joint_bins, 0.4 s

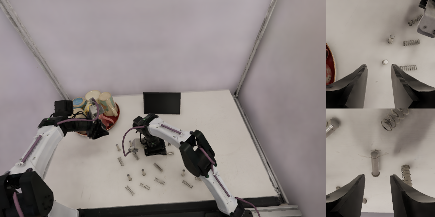R joints 44 133 115 -76 4 -52, 321 -44 49, 0 -9 -100, 99 11 -1, 39. L joints 4 90 77 -41 49 46, 371 220 194, 39 -74 -55, -88 -48 2, 37. Camera -105 -46 859, 66 -1 -75, -5 -100 -3

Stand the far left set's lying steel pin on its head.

130 129 113 145 128 131 112 128 128 128 128 128 128 108
